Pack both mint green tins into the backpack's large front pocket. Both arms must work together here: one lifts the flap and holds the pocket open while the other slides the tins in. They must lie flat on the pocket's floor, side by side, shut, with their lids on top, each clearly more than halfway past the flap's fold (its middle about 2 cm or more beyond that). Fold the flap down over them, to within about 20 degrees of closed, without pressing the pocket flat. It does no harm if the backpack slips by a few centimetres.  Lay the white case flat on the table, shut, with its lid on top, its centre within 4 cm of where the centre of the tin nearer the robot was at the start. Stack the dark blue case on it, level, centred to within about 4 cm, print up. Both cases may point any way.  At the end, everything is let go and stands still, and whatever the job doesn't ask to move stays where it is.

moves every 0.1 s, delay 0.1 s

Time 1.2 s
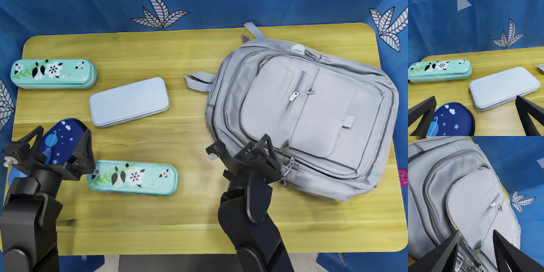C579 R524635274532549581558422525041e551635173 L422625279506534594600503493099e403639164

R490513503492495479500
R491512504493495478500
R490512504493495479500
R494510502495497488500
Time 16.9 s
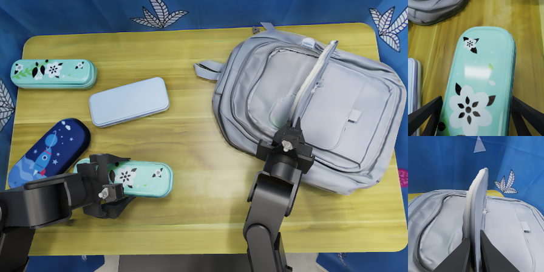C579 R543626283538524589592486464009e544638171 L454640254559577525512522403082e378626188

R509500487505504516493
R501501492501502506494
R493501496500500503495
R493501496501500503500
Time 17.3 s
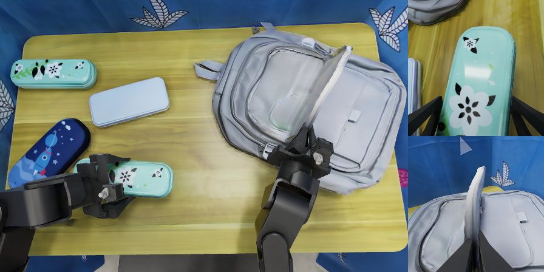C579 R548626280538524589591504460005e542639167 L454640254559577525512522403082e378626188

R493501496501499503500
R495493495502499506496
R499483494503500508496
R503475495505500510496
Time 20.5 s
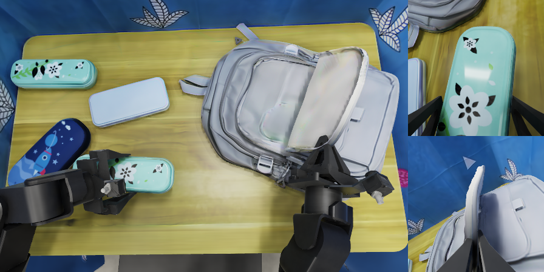C579 R551615271521520596586542472005e543639157 L455639257557578527513523404082e380625193

L548481535498499500490e530491554
L550479540498499501490e530483559
L530488524
L514498507
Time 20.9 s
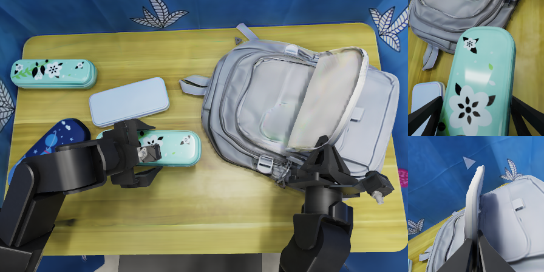C579 R551615271521520596586542472005e543639157 L471630271555579528515524404082e391622210

L502508495497500500490
L499509495497500500490
L500504497
hold
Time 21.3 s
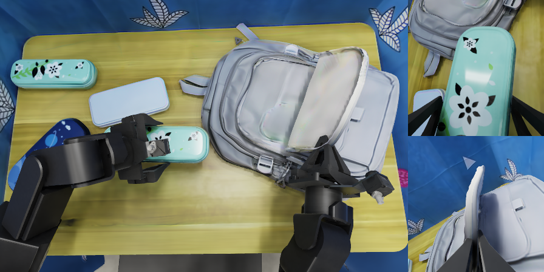C579 R551615271521520596586542472005e543639157 L474630271555579527515522404082e393622212

hold
hold
L505500501e502498504
L518501505498502498490e505493514
L533502511496504496490e509484528
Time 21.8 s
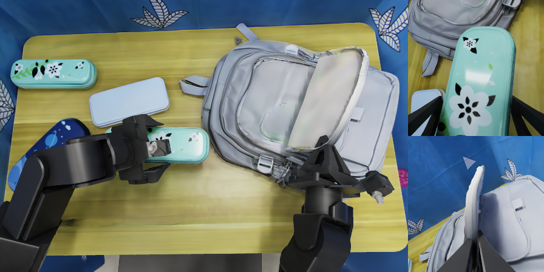C579 R551615271521520596586542472005e543639157 L476632270556579524514520403082e394619216

L545499520496505496490e514473543
L550500526497505498490e520464551
L550505528497504500490e525458553
L541509534498501503490e525452550
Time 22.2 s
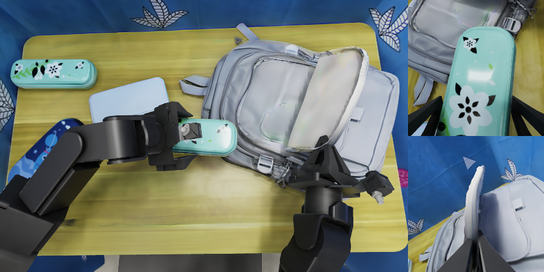C579 R551615271521520596586542472005e543639157 L492633277562577517510514401082e398610228

L527511541501498505490e524449545
L515508546504496506490e523450538
L505505545505495506490e521455530
L500500539506495505490e517464522
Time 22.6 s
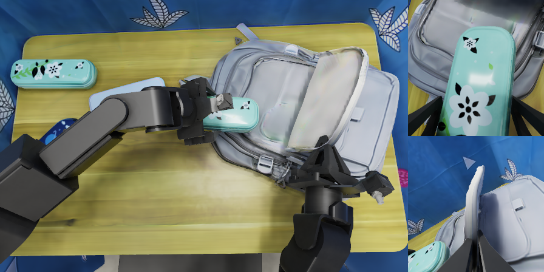C579 R551615271521520596586542472005e543639157 L502637294557579521514516402082e407592244

L500497527504497504490e512476513
L503496511e508489506
L507495503
L508494499
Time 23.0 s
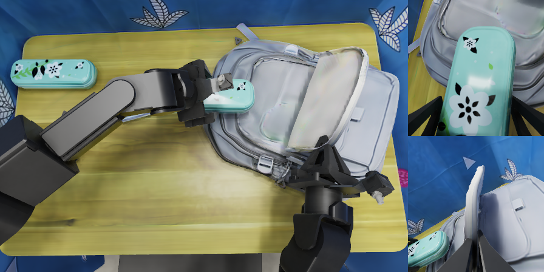C579 R551615271521520596586542472005e543639157 L500638301553581526517520403082e410585248

L508494500
L508494500
L508494500
L506494500
L503496501
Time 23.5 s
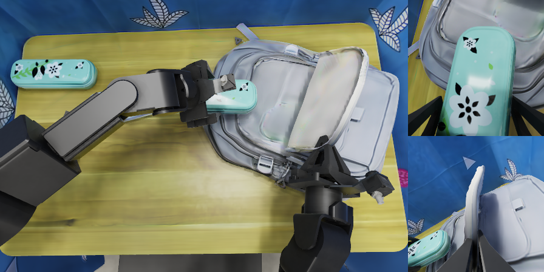C579 R551615271521520596586542472005e543639157 L502637300554580525516520403082e411585248

L501498501
hold
hold
L506501500
L511503500
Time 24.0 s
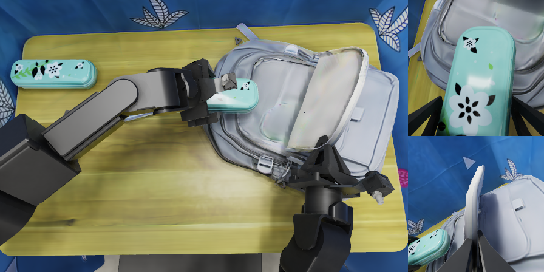C579 R551615271521520596586542472005e543639157 L502637300554580526516520403082e412584248

L522508500
L528512501
L531514502
L531513503
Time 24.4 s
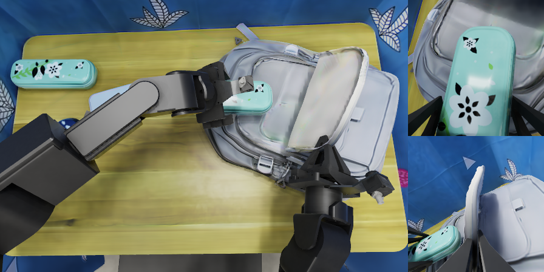C579 R551615271521520596586542472005e543639157 L514640299556579524515519403082e422584249

L528511505
L526510505
L519512505501498499490
L514514505501498496490
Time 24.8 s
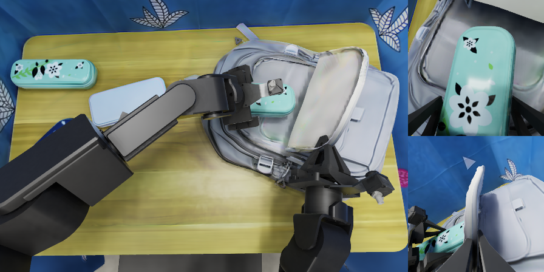C579 R551615271521520596586542472005e543639157 L526642299557579525515519403082e434584249

L503514503
L495513501
L496509499500500501519
L497508498500500501519
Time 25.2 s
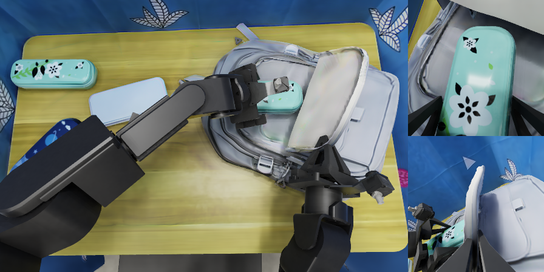C579 R551615271521520596586542472005e543639157 L529643301559576526518520404082e438583248

L496508498499500502517
L496508498
L497507499
L498506498
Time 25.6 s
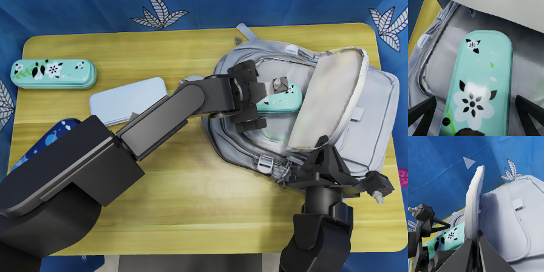C579 R551615271521520596586542472005e543639157 L528643301559576526517520403099e438583248

L500503498
L496482499
L493461500
L482452499501498491482
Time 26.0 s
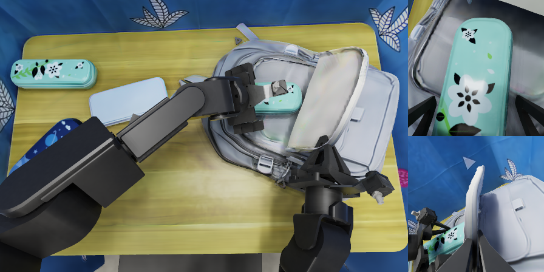C579 R551615271521520596586542472005e543639157 L526644299555580525517519403099e436584248

L466452504503495487482
L442475500501491482460
L433495494499489478464
L429506489498488477460e422533464
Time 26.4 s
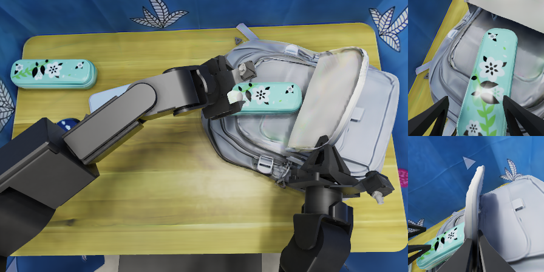C579 R551615271521520596586542472005e543639157 L507633302567566533533514407047e411590245

L430501492499488477462e430525461
L461509495500492483474
L489524498500493487492
L519523497499497492500
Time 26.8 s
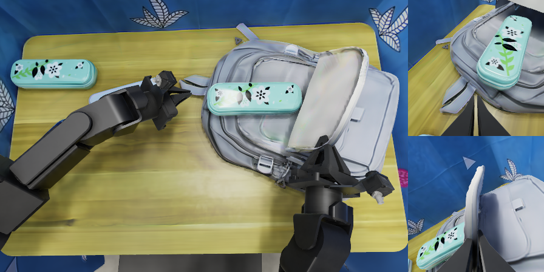C579 R551615271521520596586542472005e543639157 L487638302575550542547503412003e392599235

L524518499498498497500
L527504505
L532498505
L536497504
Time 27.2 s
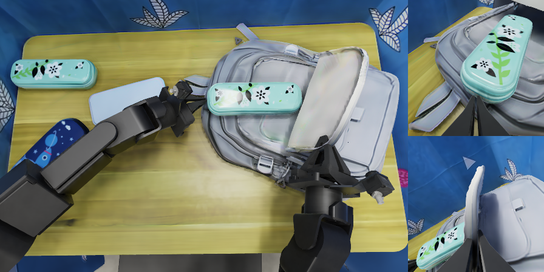C579 R551615271521520596586542472005e543639157 L498646300576548544550499414003e402605234

L540495504
L538496505
L536498506
L536499506
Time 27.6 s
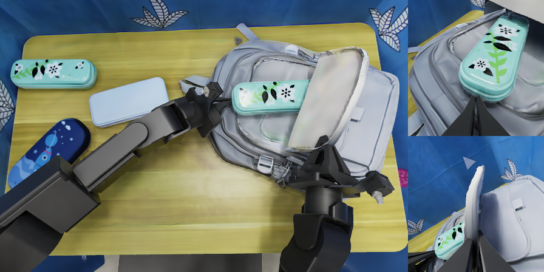C579 R551615271521520596586542472005e543639157 L514646299577547543550498413003e414605237

L535500506
L535500506
L535501506
L528501506
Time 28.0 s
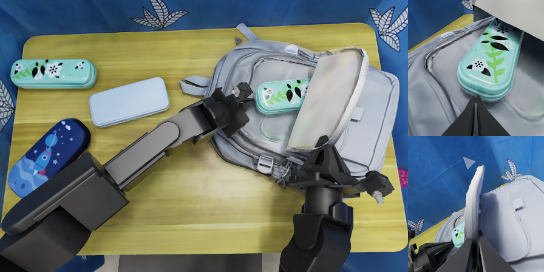C579 R551615271521520596586542472005e543639157 L527647299577547543549498413003e426604238

L521498506
L508497507
L501497507
L498496505
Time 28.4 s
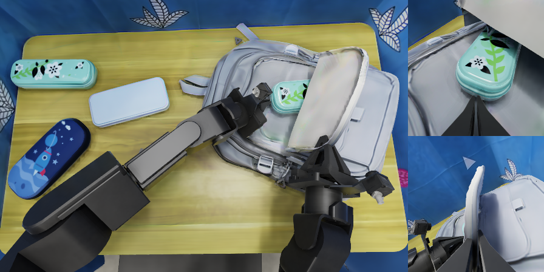C579 R551615271521520596586542472005e543639157 L534648299577547543550498413003e435602239

L499496504
L499495504
L499495504
L500495503
L499497503
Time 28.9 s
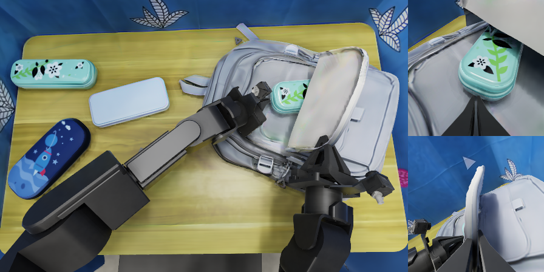C579 R551615271521520596586542472005e543639157 L534647300577547543550499413003e435601239

hold
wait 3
L484494500
L469488499
L449487503497487496512
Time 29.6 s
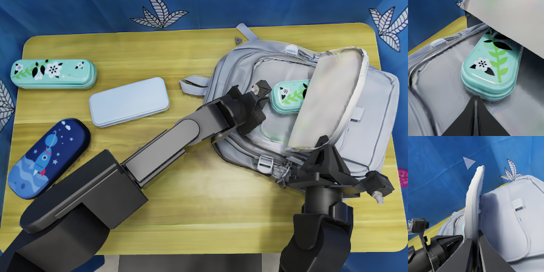C579 R551615271521520596586542472005e543639157 L530645301576548543549501413003e430603238

L439494506492474493512
L445497496489472489517
L449493495490472489512
L448486500491471489517
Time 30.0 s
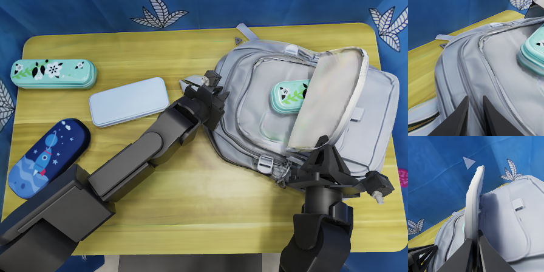C579 R551615271521520596586542472005e543639157 L505646307557551564578491438021e416611232

L447487501491471489512
L441492503490470490518
L441495503490470491512
L441494504491470492517
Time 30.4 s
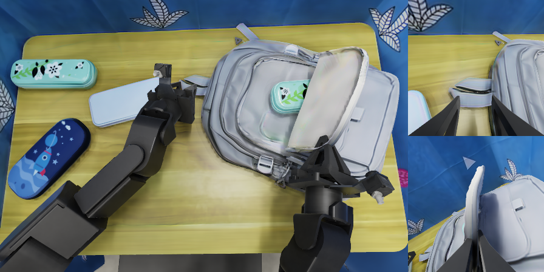C579 R551615271521520596586542472005e543639157 L479644311526558577596475486044e411618224

L441495504491470492512
L441495505491469492518
L442496506491469492512
L444496507491470492517
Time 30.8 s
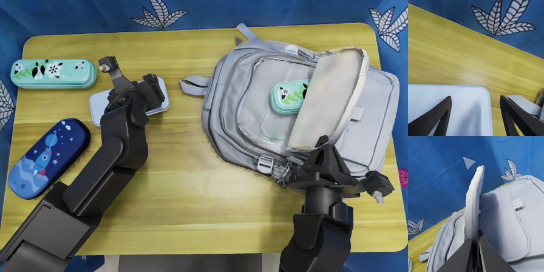C579 R551615271521520596586542472005e543639157 L455644313499567574591470528062e410619223

L443495510491469492512
L438498510490468493518
L439501508489468493512
L440503507489468493517
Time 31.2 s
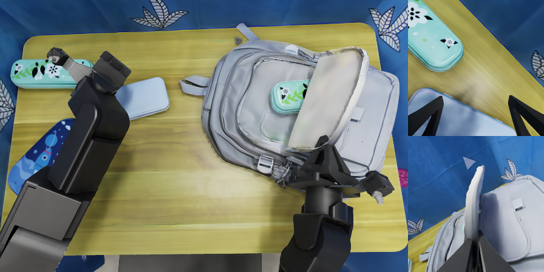C579 R551615271521520596586542472005e543639157 L428641318472578556562470572086e412612230

L440504507489468492512
L448507504488471491509
L454508502489474491500
L478510498492486493500
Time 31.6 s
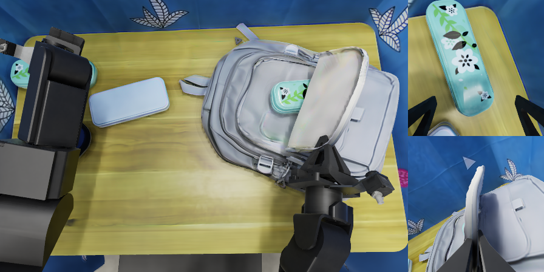C579 R551615271521520596586542472005e543639157 L403638323457584533525476594099e414603239

L500513495495496494500
L506513495497500498500e507505498
L506512495498500498500
L508511495498500497500
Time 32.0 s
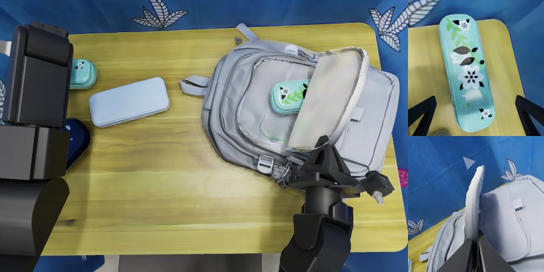C579 R551615271521520596586542472005e543639157 L401638323458586529521478595099e415598242

L506510496499500497500
L501505497
L501503499
hold
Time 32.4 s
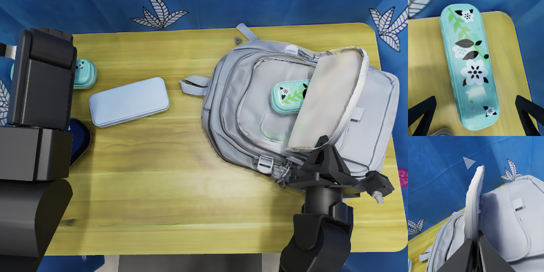C579 R551615271521520596586542472005e543639157 L403641322460587528521479596099e416599241

hold
hold
hold
hold
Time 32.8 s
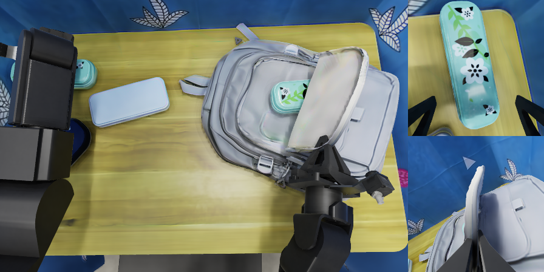C579 R551615271521520596586542472005e543639157 L403641322461588528521479596099e417599241

L502508501
L504517503
L506529501498501498500
L506534501497501497500
L501528501497499498500
